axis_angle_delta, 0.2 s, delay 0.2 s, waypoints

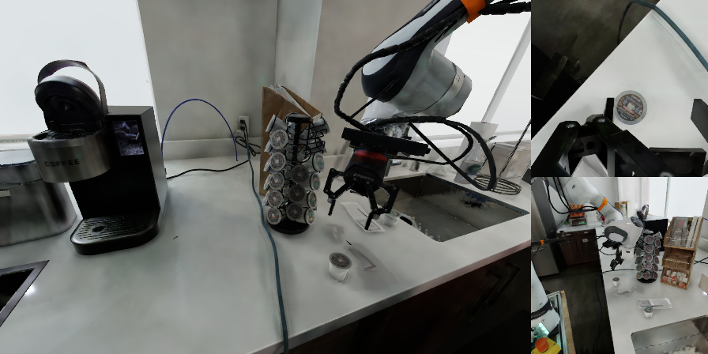R 456 123 151, -17 48 -86, 90 42 6, 72. Camera 266 485 412, 74 -53 -41, -57 -82 4

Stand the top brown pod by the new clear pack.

position: -0.5 -0.4 3.0; rotation: -0.12 0.98 -0.17 1.3; gripper: 7.2
